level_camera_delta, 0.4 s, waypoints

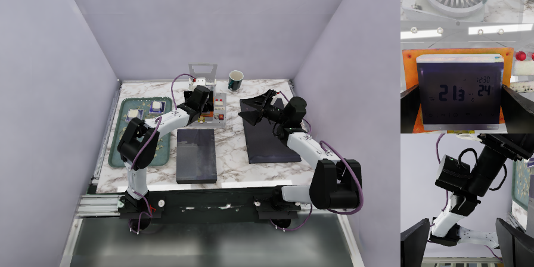R 180 570 445, -84 1 54, 0 100 -2, 77. L 8 713 583, 14 49 86, 99 -13 -8, 87. Camera 851, 0 87 49, 100 0 0

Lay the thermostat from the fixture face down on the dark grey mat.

R500500500500500500499 L493483496500515467481
